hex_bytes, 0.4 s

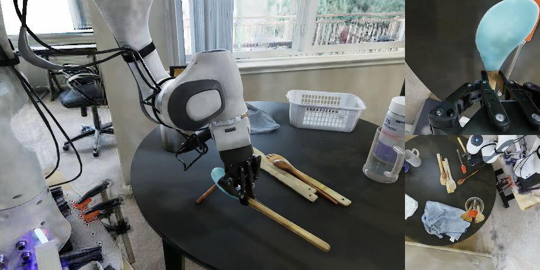R 98 418 479, 24 97 -10, 69 -10 71, 20. Camera 495, -1 46 89, 100 2 0

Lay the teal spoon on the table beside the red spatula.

8277CA9407F17C87DDFEF
